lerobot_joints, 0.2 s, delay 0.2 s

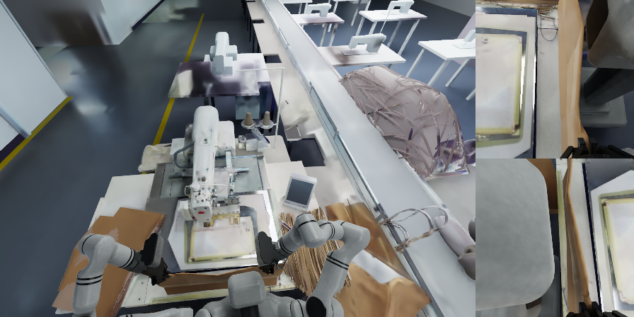R joints 86 50 -91 -102 -46 -104 188, 160 -62 314, -5 35 -94, 100 0 -6, 9. L joints -1 -12 62 81 35 117 -109, 163 305 318, -4 -34 -94, -100 0 5, 8. Camera -50 35 1207, 66 -4 -75, -9 -100 -2
{"right_j1.pos": 86.3, "right_j2.pos": 50.2, "right_j3.pos": -91.2, "right_j4.pos": -102.2, "right_j5.pos": -46.2, "right_j6.pos": -104.4, "right_j7.pos": 188.3, "right_grip.pos": 15, "left_j1.pos": -1.3, "left_j2.pos": -12.5, "left_j3.pos": 62.3, "left_j4.pos": 81.3, "left_j5.pos": 34.9, "left_j6.pos": 117.0, "left_j7.pos": -108.7, "left_grip.pos": 13}

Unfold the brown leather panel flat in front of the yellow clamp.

{"right_j1.pos": 85.1, "right_j2.pos": 50.3, "right_j3.pos": -91.2, "right_j4.pos": -105.2, "right_j5.pos": -44.8, "right_j6.pos": -102.6, "right_j7.pos": 190.4, "right_grip.pos": 0, "left_j1.pos": 4.6, "left_j2.pos": -15.4, "left_j3.pos": 55.9, "left_j4.pos": 85.5, "left_j5.pos": 35.6, "left_j6.pos": 117.7, "left_j7.pos": -111.2, "left_grip.pos": 0}
